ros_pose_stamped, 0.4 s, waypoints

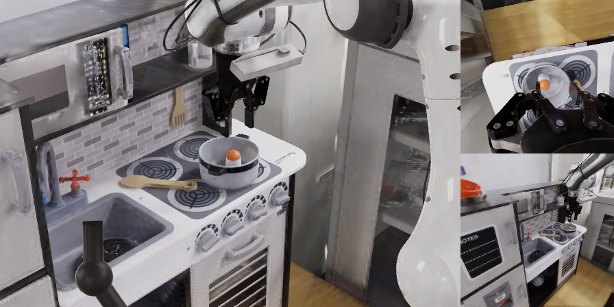R 612 -211 135, -2 -1 -100, 19 98 -2, 53. Camera -245 697 809, 60 -62 -51, -72 -69 0
pose: {position: {x: 0.6116, y: -0.2113, z: 0.1350}, orientation: {x: -0.098, y: -0.995, z: 0.007, w: 0.010}}
gripper: {position: 0.0534}

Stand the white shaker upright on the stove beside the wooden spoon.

pose: {position: {x: 0.6293, y: -0.2180, z: 0.1337}, orientation: {x: -0.094, y: -0.996, z: 0.000, w: -0.001}}
gripper: {position: 0.0536}
